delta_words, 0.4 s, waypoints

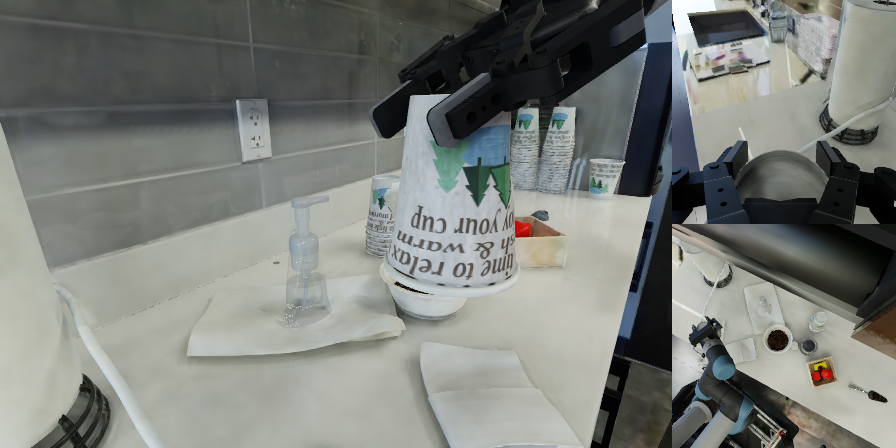R 49 10 226, -79 50 -35, -41 0 91, 53. Camera 317, -1 32 95, 100 3 0

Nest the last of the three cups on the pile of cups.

R left 32 up 12 away 112 tipaway 1 cw 11 tipright 1 close 1
